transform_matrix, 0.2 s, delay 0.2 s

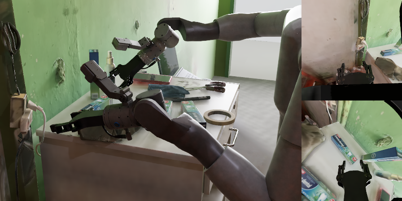R 637 -208 85, 68 30 -67, 67 -63 39, 59. L 570 226 146, 94 -13 -30, -14 -99 0, 72. Camera 76 1012 572, 30 -88 -38, -94 -33 0
right matrix: 0.307 0.670 0.676 0.637 0.715 -0.631 0.300 -0.208 0.628 0.391 -0.673 0.085; gripper: 0.059
left matrix: 0.299 -0.139 0.944 0.570 -0.040 -0.990 -0.133 0.226 0.953 0.002 -0.302 0.146; gripper: 0.072

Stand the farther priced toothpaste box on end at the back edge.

right matrix: 0.289 0.745 0.602 0.634 0.829 -0.508 0.231 -0.184 0.478 0.432 -0.765 0.082; gripper: 0.060
